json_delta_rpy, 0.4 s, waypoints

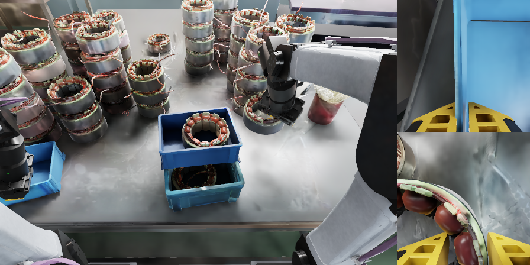R 369 -244 134, 34 -33 -88, -68 -74 1, 28. L 189 445 50, -13 38 -92, 95 31 0, 4. Camera -77 -14 556, 68 0 -74, -1 -100 -1

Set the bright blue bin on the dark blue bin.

{"right": {"rotation": {"roll": -0.1, "pitch": 0.0, "yaw": 0.0}, "grip": 0.00}, "left": {"position": {"x": 0.6, "y": 0.5, "z": 36.8}, "rotation": {"roll": -0.4, "pitch": 0.0, "yaw": -0.4}, "grip": 0.00}}
